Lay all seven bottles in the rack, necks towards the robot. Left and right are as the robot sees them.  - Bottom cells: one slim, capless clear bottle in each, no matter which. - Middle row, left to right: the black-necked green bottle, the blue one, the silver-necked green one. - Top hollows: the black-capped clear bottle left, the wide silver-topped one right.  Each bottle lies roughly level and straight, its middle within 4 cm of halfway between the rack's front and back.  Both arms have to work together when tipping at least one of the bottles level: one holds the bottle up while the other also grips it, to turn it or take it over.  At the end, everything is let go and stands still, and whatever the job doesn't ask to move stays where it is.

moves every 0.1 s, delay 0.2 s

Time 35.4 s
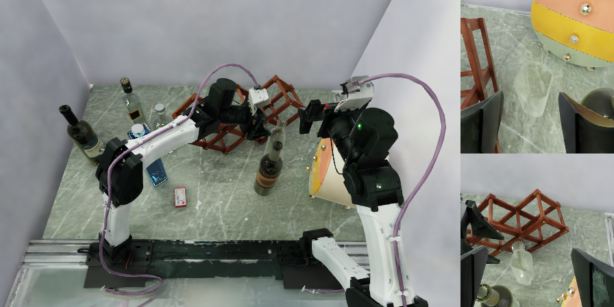C558 R561631369483511598599501517087 L539674386595527517518499402057

L529515505496498503500
L523515507496497503500
L517513506496497503500
L514509506497497502500
L508508504497497502500
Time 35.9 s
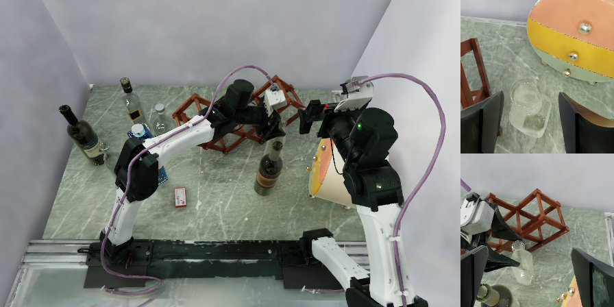C558 R561631369483511598599501517087 L551676387595526516516501401057

L504508503496497502500
L501509502496497503500
L500509503496497503500
L500509503496497503500
L500510503496497503500
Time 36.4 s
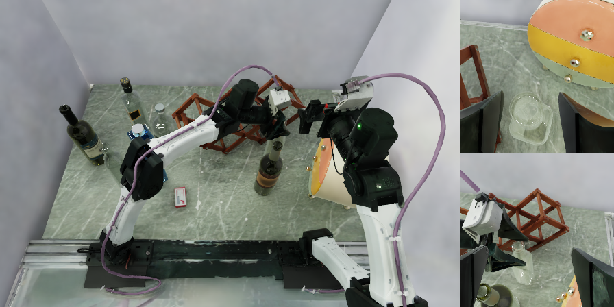C558 R561631369483511598599501517087 L553675387596525516516502401057

L500510502496497503460
L500508501497498502460
L500504500498499501460
L500501499499500500472
L500501499499500500472
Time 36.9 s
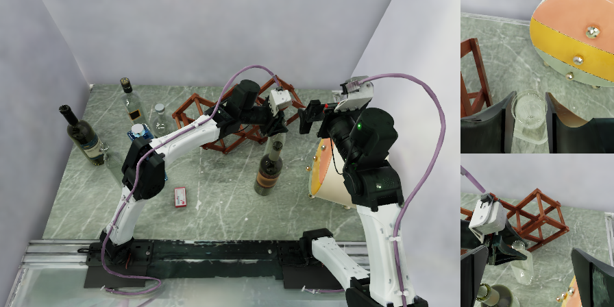C558 R561631369483511598599501517087 L553677388594528518519499402029

L500501499499500500472
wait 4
L503467499505502493490
L506433500511503486490
L504410500516504483490
L501389500522506480490
L480395492524506483490
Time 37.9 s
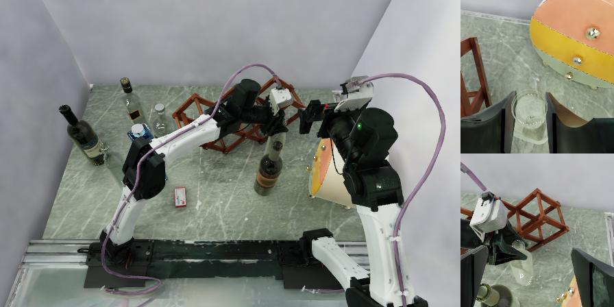C558 R561631369483512598599501517087 L554674389595527518519498402029

L460412484523506488490
L438439476521504495490
L424442471521502498490
L420436470527499497490
L425432468533497497490
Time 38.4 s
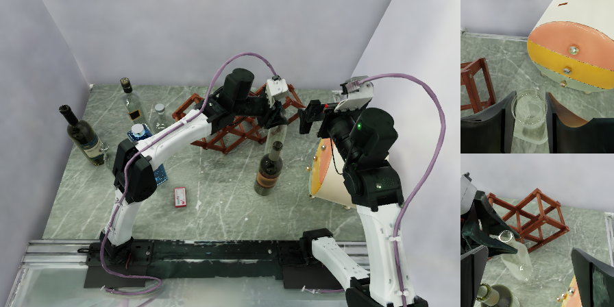C558 R561631369483512598599501517087 L541662382595525516516505401029

L438434461540496494490
L449440459545495493490
L466456456546495493490
L483464453547496493490
L496469455547497493490
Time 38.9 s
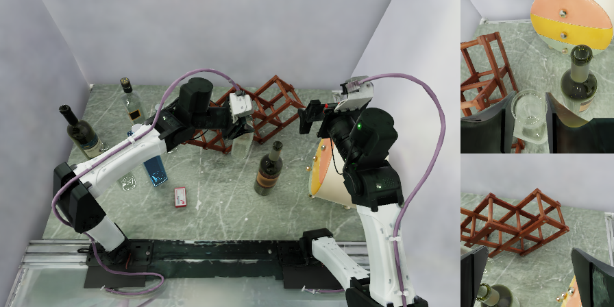C558 R561631369483512598599501517087 L520655367594525525518528406029

L501472461547496492490
L500471472547495492490
L498470479547494492490
L496469487547493492490
L494468491546493492490
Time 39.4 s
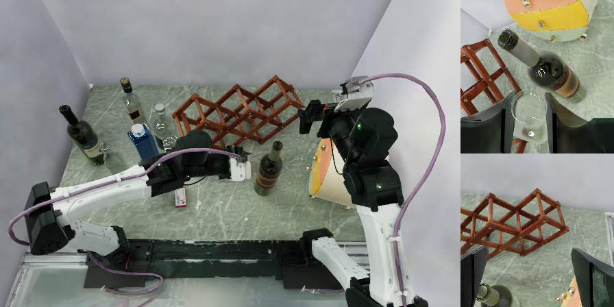C558 R561631369483512598599501517087 L522667345593525526507558419029

L496475496545494495490
L498482499543494497490
L500485500542495499490
L502489500541495500490
L504496500539497502490
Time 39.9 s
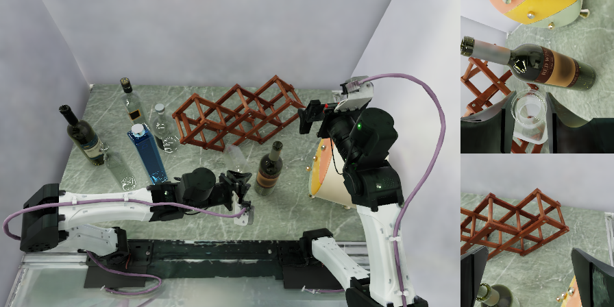C558 R561631369483512598599501517087 L522679336591526532497582444029

L505502500537497503490
L504500502533498502490
L504496504530499501490
L504487507525499498490
L503480509521499496490
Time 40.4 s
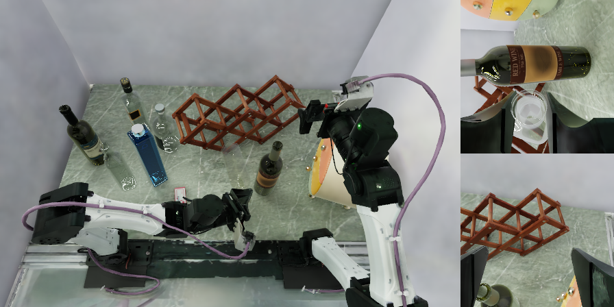C558 R561631369483512598599501517087 L524696332587533536479592468029

L502478509516499495490
L500479507513499495490
L500477507512499494490
L500476507511499494490
L501474507511499493490
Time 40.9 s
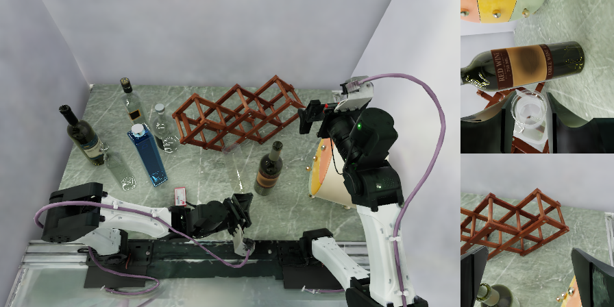C558 R561631369483512598599501517087 L524700332586535537474593473029

L501473507512499493490
L501473507512499493490
L501473507512499493490
L499484505508499496490
L498495502503500499490
